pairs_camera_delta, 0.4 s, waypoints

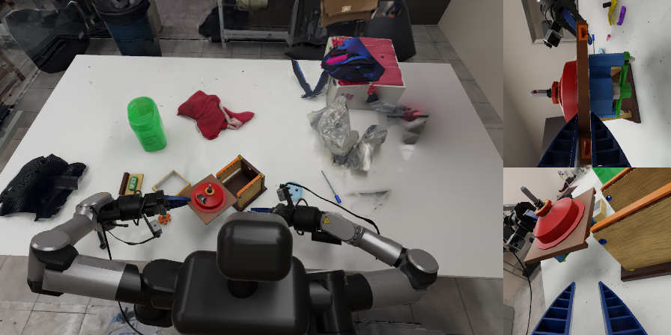R 3 164 1032, -92 -8 38, 39 -20 90, 26. L -232 118 1015, 96 -9 25, -16 58 80, 12. Camera 1051, 0 -55 -83

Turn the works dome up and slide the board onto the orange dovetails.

R: position x=+0 y=+0 z=+0 rotation rx=+0.0 ry=+0.0 rz=-0.1 grip=+1 | L: position x=+3 y=+2 z=+5 rotation rx=+0.8 ry=+3.6 rz=-2.0 grip=-12
